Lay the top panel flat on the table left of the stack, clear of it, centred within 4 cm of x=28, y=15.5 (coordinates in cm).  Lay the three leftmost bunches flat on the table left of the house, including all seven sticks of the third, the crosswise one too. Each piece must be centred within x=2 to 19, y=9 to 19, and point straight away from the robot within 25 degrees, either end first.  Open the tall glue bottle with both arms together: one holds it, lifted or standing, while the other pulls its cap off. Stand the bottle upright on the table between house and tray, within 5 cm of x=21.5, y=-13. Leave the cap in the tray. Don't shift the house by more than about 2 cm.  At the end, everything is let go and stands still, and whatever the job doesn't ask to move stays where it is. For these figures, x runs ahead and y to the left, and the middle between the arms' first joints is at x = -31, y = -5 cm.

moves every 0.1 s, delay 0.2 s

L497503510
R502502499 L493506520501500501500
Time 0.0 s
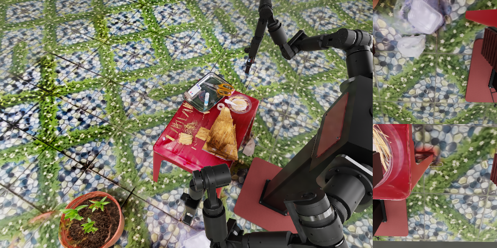C558 R594759513501600497544502590087e647726517 L508758304501600498543502590087e530728264

R502502499 L488511537502501503500e493492502
R501502500 L485515549503502504500e491491507
R501502500 L481518556502502504500
R501502500 L479518562503502505500
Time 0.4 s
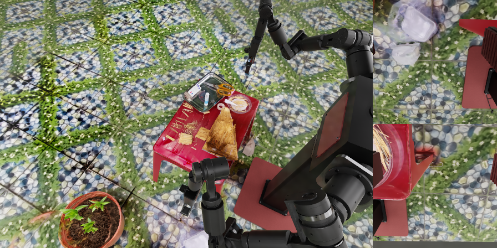C558 R594759513501600497544502590087e647726517 L504761318497600500546501589087e528727269

L480518565503502505496
L480519564503502505500
L480519565503502505495
L480519565503502505500
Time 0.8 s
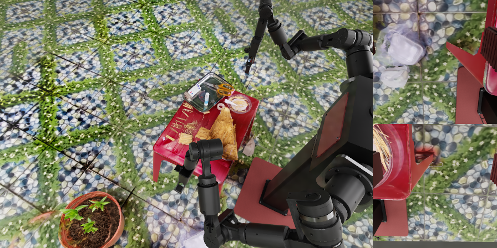C558 R594759513501600497544502590087e647726517 L496768344491599504548501588084e526725280

L479518565503502504500
L479518565503502504500
L480518565503502505500
L480519565503502505500
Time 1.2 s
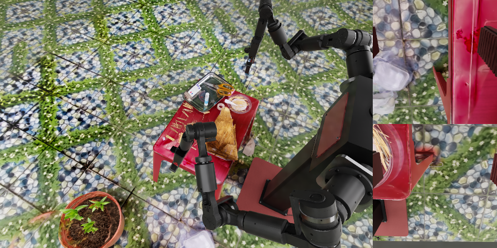C558 R594759513501600497544502590087e647726517 L487775370485598509551500586082e526721295

L480519565503503505500
L480518565504503505500
L482518561503502505495
L483519556502501504495
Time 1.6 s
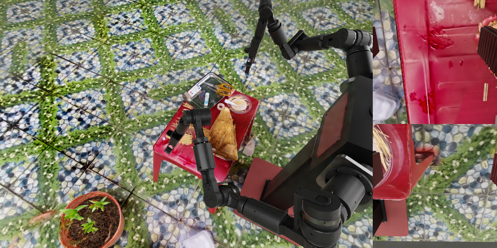C558 R594759513501600497544502590087e647726517 L479783397478597515554499584082e528716312

L488517540502501503500
L492515526
L496511511
L499505502
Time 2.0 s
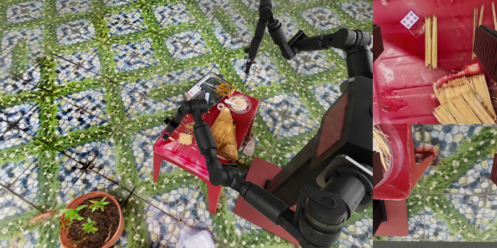C558 R594759513501600497544502590087e647726517 L474789415475595518556499583076e532709326

hold
L500502500
L499503500
L499502499
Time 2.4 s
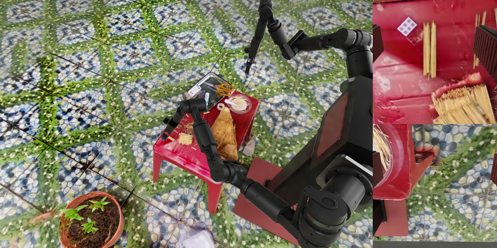C558 R594759513501600497544502590087e647726517 L473790415474595518555500583076e533708328

hold
hold
L502505498500499500463
L504509497500498500463
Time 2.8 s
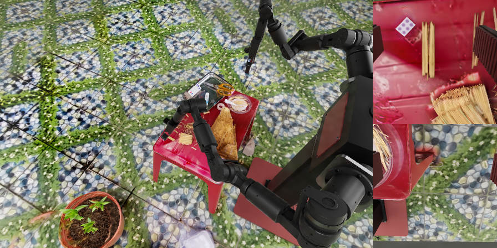C558 R594759513501600497544502590087e647726517 L473790415474595518555499583076e534708328

L502512497500499500467
L501514498500500500487
L500511499
L500508499
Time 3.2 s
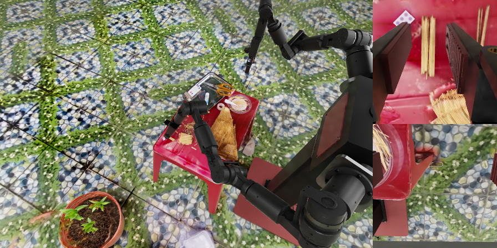C558 R594759513501600497544502590087e647726517 L474794415474595518554499584030e534710327

L500505500
L500504499
L500502499
hold
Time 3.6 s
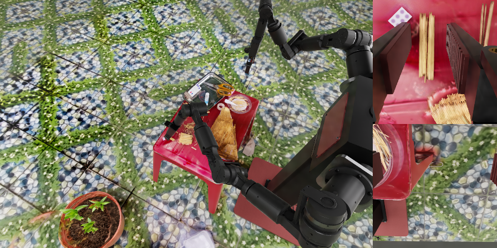C558 R594759513501600497544502590087e647726517 L474796415474595518554499584032e535710327

hold
hold
L500501499499500500477
L500500500499500500477
L500500500500500500484
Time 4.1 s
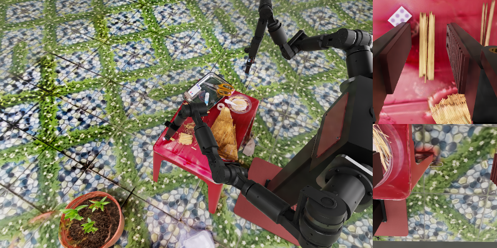C558 R594759513501600497544502590087e647726517 L474796414474595517554500584026e535711327

hold
hold
hold
L500496500
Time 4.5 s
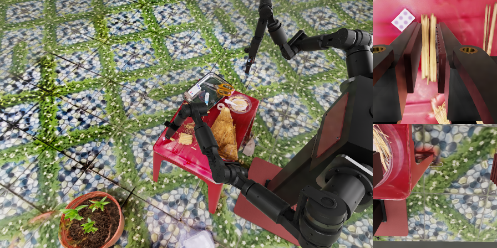C558 R594759513501600497544502590087e647726517 L473796415473595517554500584012e535710328

L500493501
L500486501
L500480500
L499486501
L499495501
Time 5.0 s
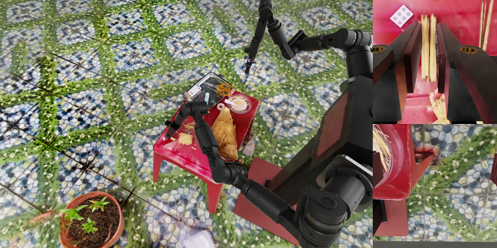C558 R594759513502600497544502590087e647726517 L475793414474595517555501584012e535710327

hold
hold
L505494495
L509490490
L519489479500499500500
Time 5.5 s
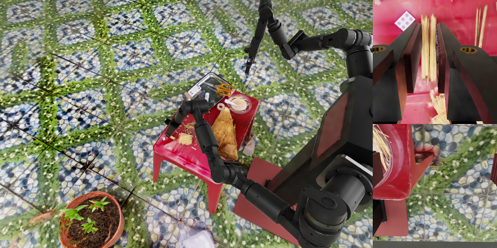C558 R594759513502600497544502590087e647726517 L475790414474595517555500584012e534711325

L528491468
L536496460500498500500
L540500455
L542502453500498500500
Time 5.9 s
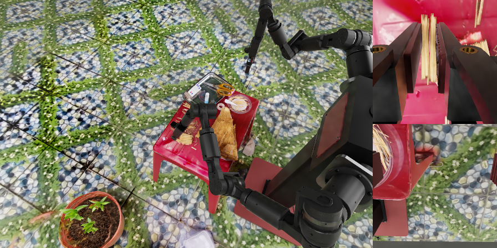C558 R594759513502600497544502590087e647726517 L487786404474595517552500585012e533720314

L542502453500497500500
L541505455499497500500
L540509457
L529518470500499500500
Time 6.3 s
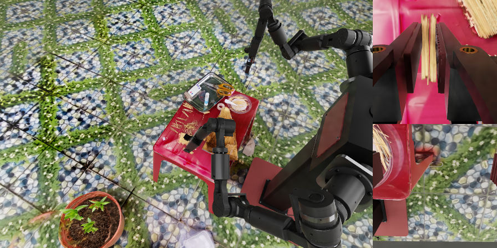C558 R594759513502600497544502590087e647726517 L503786385473595516548499588012e538731299

L518525480
L509522489
L505516494
L502509498
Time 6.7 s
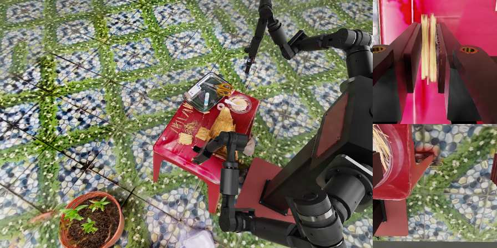C558 R594759513502600497544502590087e647726517 L512794375473595515547500588012e543738289

L501504499
L500501500500500500512
L500500500500500500512
L500499500500500500510
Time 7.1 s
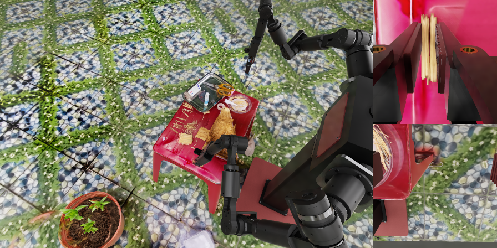C558 R594759513502600497544502590087e647726517 L512796375473595515547499588013e544739287

hold
hold
hold
L499491501
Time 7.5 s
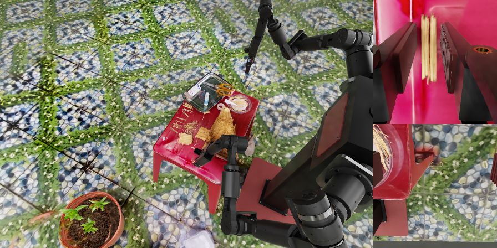C558 R594759513502600497544502590087e647726517 L512796375473595515547499588022e543738288

L499481503
L490475518500501500500
L481472532501503501500
L472481546502504502507
L468493554502505502507
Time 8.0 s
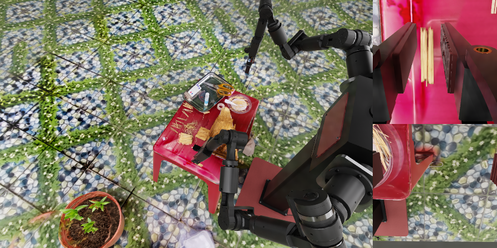C558 R594759513502600497544502590087e647726517 L508788380472595515549501587022e540734295

L466498557501505502509
L465498558501505502506
L465497558502505502508
L466497558502505502506
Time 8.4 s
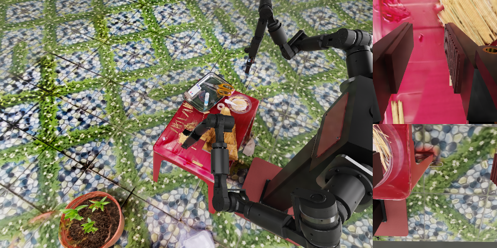C558 R594759513502600497544502590087e647726517 L494786403471594519555500583030e536724310

L470505551501504502507
L474513546501503501500
L484518529
L493518515
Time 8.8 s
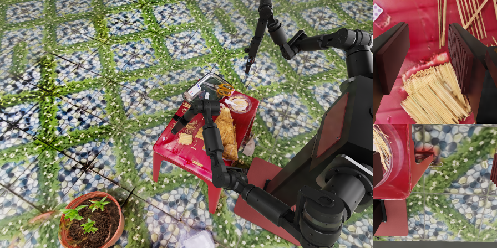C558 R594759513502600497544502590087e647726517 L481789424470593523561500579036e536713326

L499511505
L500503501
hold
hold
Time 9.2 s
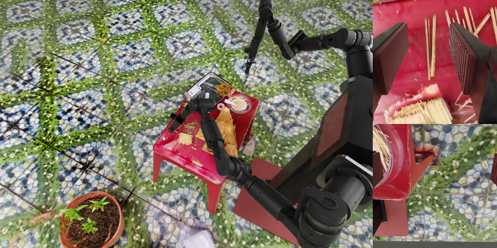C558 R594759513502600497544502590087e647726517 L479794427470593523561500579037e539709333

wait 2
L500502499500499500487
L500503498500498500487
L500504499500499500491
L500505500
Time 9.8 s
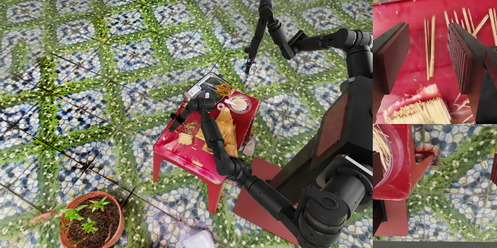C558 R594759513502600497544502590087e647726517 L479794428470593523560499580022e539709333

L500505500
L501505500
L501503500
hold
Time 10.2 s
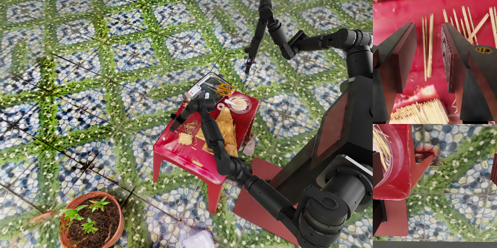C558 R594759513502600497544502590087e647726517 L480796428470593523560499580022e540709333

hold
hold
L499501500
L499502500
hold
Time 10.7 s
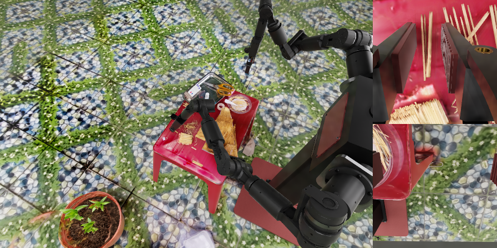C558 R594759513502600497544502590087e647726517 L480796428470593523560499580022e540709334

hold
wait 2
L500500500500500500496
L500499499
L500499499500500500484
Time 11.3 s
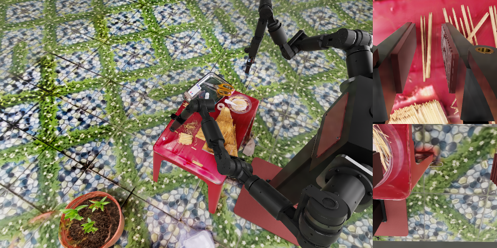C558 R594759513502600497544502590087e647726517 L480796428470593523560499580023e540709334

L500500500500500500487
L500501500500500500494
hold
hold
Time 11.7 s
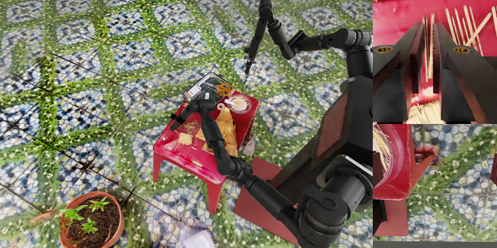C558 R594759513502600497544502590087e647726517 L479796428470593523560500580007e540709333

hold
L500496500500500500506
L501493500
L500486500
L500480500
L499487500
L499495501
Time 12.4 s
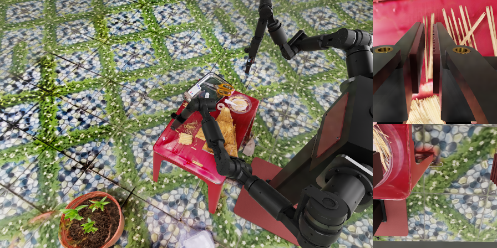C558 R594759513502600497544502590087e647726517 L480792427470593522560500580007e539709333

hold
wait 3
L506495494
L512490488
L523490475500499500500
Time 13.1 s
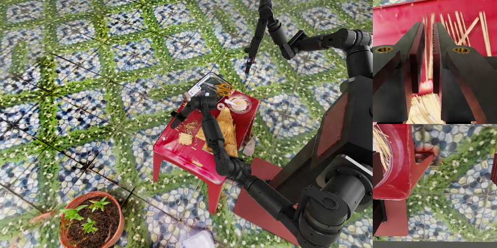C558 R594759513502600497544502590087e647726517 L481789427470593523560500580007e538710330

L533492464500497500500
L541498455500497500500
L544501452500497500500
L546503450499497500500
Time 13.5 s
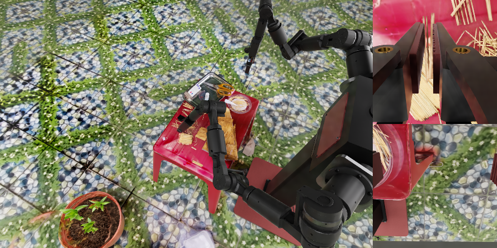C558 R594759513502600497544502590087e647726517 L494786415469593522557499582007e537720318

L547502451499497500500
L547502451500496500500
L547502451500496500500
L547504452499497500500
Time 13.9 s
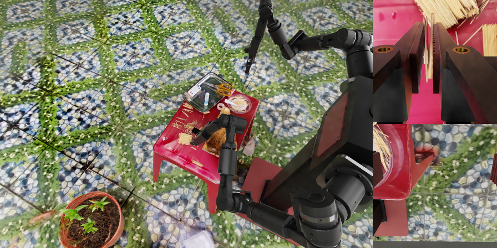C558 R594759513502600497544502590087e647726517 L512786395468593520552499586007e542733303

L546506453499497500500
L535516464
L525526475500499499500
L513524486
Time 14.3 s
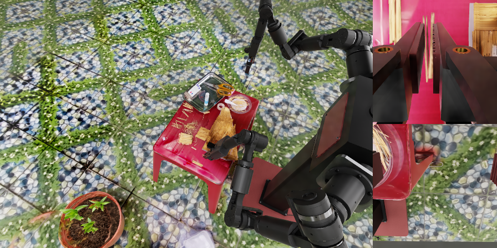C558 R594759513502600497544502590087e647726517 L529788377467593518548500588007e550741291

L506518493
L501510497
L501504499
L500501500500500500514
